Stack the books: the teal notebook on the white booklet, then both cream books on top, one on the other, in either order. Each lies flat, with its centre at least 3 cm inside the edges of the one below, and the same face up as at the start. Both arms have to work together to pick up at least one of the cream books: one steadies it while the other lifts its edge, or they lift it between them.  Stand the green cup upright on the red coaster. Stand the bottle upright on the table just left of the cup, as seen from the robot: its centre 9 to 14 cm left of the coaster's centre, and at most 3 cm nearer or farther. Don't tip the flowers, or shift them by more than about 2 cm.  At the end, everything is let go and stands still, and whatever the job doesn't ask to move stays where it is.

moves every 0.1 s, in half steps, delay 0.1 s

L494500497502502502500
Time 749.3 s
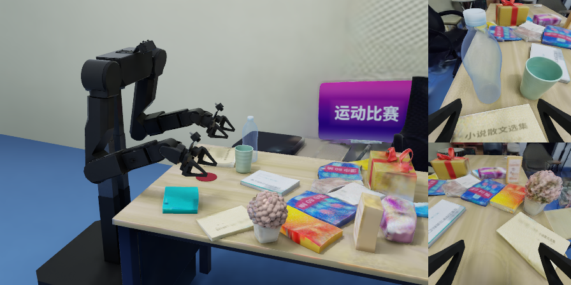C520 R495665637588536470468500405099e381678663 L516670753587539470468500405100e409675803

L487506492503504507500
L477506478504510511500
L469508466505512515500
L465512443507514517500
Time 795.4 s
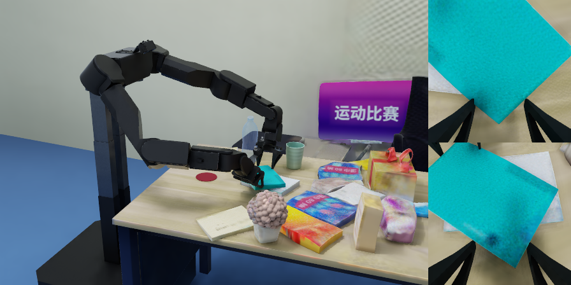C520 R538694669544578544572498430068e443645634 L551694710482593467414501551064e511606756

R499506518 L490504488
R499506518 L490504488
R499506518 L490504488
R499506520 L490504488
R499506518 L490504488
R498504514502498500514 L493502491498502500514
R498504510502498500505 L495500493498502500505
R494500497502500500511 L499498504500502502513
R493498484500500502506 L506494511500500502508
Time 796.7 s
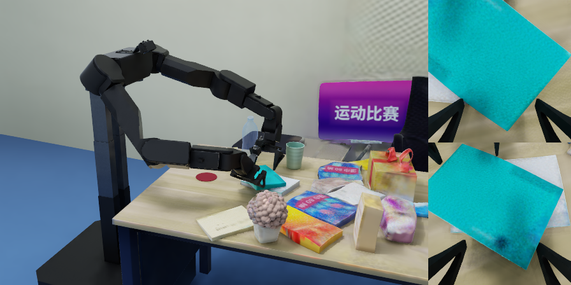C520 R536692672541579546574500433096e443645634 L549691707480592466416501554097e511604757

R490454462499504496500 L528434550500492498500
R486460463 L538424561500488498500
R482474473500504498500 L537420569498488500500
R481484482 L537422565498488498500
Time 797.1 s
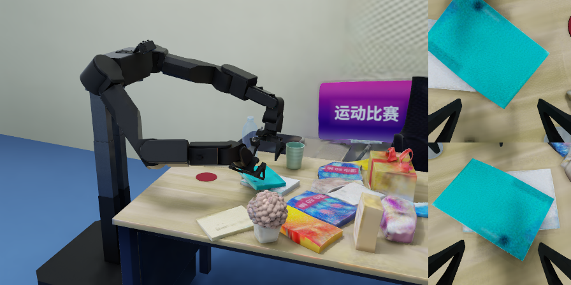C520 R535684673542577547575499434098e441646633 L551679711480592466414500552100e513599765

R484494475 L527448553498492498500
R485496479500502498500 L526452557500490498500e506464550
R485494481 L522446559500490500500e503460553
R480494488500504498500 L534438583507492495500
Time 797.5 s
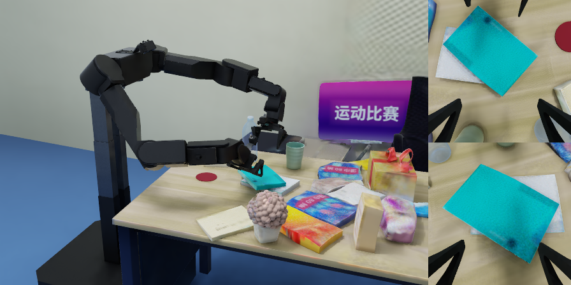C520 R533683676542577549577499436098e440648633 L552668713479590462414501551100e514593774

R479496494500502498500 L534436585502488498500
R478496498 L526442584502488498500
R480492500502504498500 L519440578500490498500
R478492512 L516436584501492496500
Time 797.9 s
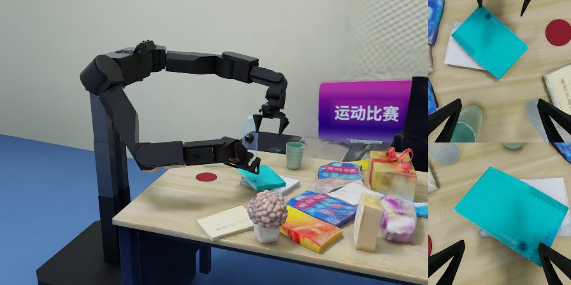C520 R530682680542576550577499436098e437651635 L554657722480590461412501547100e514586782

R475494518502502498500 L513436588502490498500e487440573
R483492513 L513458579505492497500e489446553
R482492519 L508466585509492495500
R477494524 L495462586504492499500
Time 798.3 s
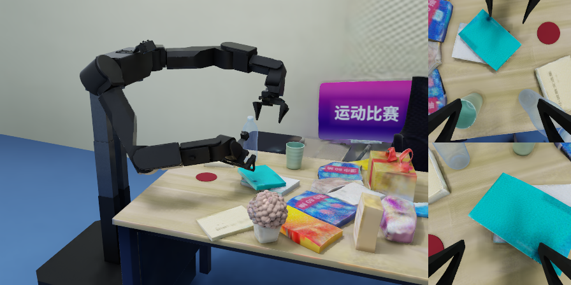C520 R527682686542575551577499437098e434654637 L554647728481589459411502545100e513578790

R475498528 L498470591506494499500
R473498536500502498500 L496466595502492498500
R471498536500506498500 L484470591504494499500
R470502533 L483476588504494499500e472462568
